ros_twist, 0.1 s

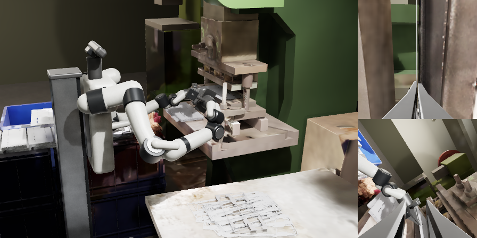R 393 -110 404, -15 97 17, 53 -7 85, 23. L 601 152 304, 97 -25 0, -1 -1 -100, 1. Camera -335 -1691 915, 36 87 -34, 92 -38 0

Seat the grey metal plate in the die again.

right_twist: {linear: {x: 0.000, y: 0.000, z: 0.000}, angular: {x: 0.00, y: 0.00, z: 0.00}}
right_gripper: {position: 0.024}
left_twist: {linear: {x: -0.007, y: 0.001, z: -0.009}, angular: {x: 0.01, y: 0.08, z: -0.09}}
left_gripper: {position: 0.000}
